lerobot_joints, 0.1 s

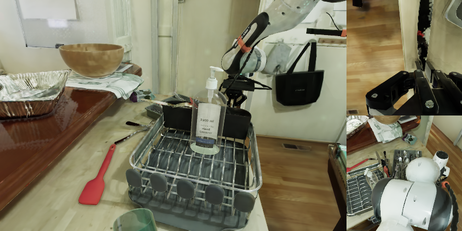R joints -21 42 -17 -105 18 147 31, 516 -393 14, 2 -4 -100, 98 19 1, 11. Camera 384 611 454, 37 -82 -45, -91 -42 3
{"j1.pos": -20.5, "j2.pos": 41.8, "j3.pos": -17.0, "j4.pos": -105.3, "j5.pos": 17.9, "j6.pos": 146.9, "j7.pos": 30.8, "grip.pos": 13}

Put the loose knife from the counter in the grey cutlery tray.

{"j1.pos": -19.3, "j2.pos": 37.9, "j3.pos": -18.5, "j4.pos": -106.5, "j5.pos": 16.5, "j6.pos": 143.7, "j7.pos": 31.6, "grip.pos": 0}
